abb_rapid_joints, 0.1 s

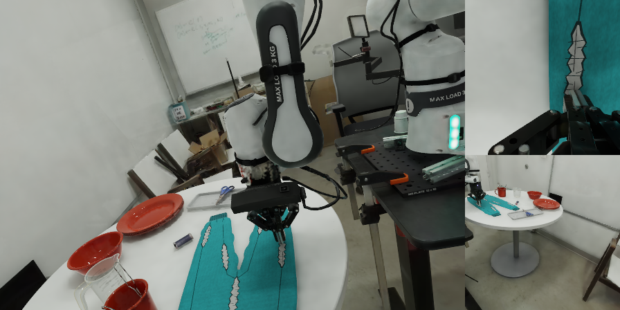R joints 30 33 -7 -142 29 174 90, 421 129 30, 1 0 -100, 100 -7 1, 1. Camera 346 679 439, 21 -93 -30, -95 -11 -30
MoveAbsJ [30.2,33.2,-7.4,-141.7,28.8,174.1,89.7], vmax, fine, tool0;
g_MoveTo 0.9;

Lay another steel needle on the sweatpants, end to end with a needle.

g_MoveTo 15.9;
